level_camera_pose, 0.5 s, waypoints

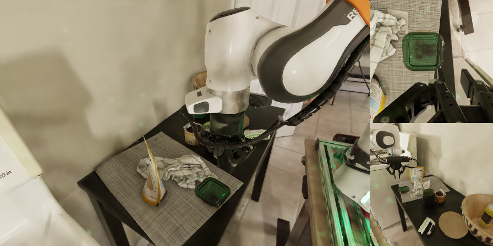R 88 371 377, 4 100 -4, 73 -5 -68, 28. Camera 542, -2 54 84, 100 4 0
R522593344504600496573495432028

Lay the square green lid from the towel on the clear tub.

done
